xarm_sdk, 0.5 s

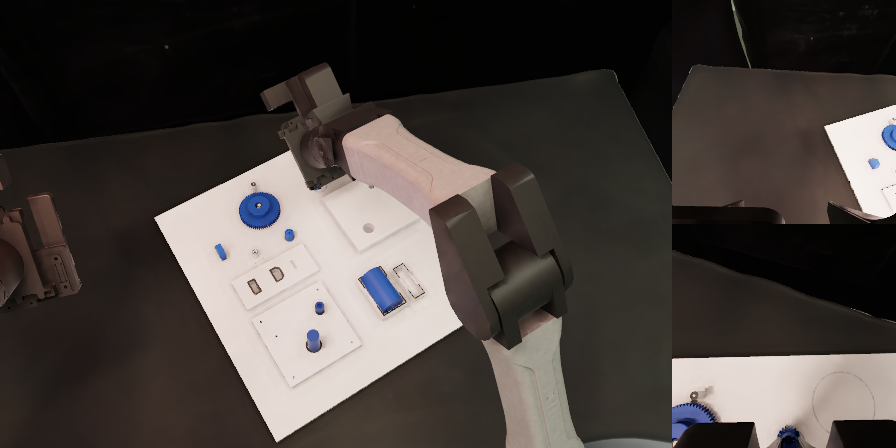R 501 -97 32, 56 17 -81, 29 -96 0, 13. L 340 245 219, 75 0 -66, -1 -100 -1, 72. Camera -4 -3 809, 47 -12 -87, -25 -97 0
right.set_servo_cartesian([501.3, -97.1, 32.4, 179.7, -35.7, 17.2])
right.set_gripper_position(146)
left.set_servo_cartesian([339.7, 245.3, 219.3, -178.8, -48.9, -1.3])
left.set_gripper_position(826)

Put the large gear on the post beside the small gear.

right.set_servo_cartesian([510.2, -47.6, 104.0, 179.7, -44.8, 21.4])
right.set_gripper_position(0)
left.set_servo_cartesian([339.5, 245.3, 219.5, -178.8, -49.0, -1.3])
left.set_gripper_position(827)
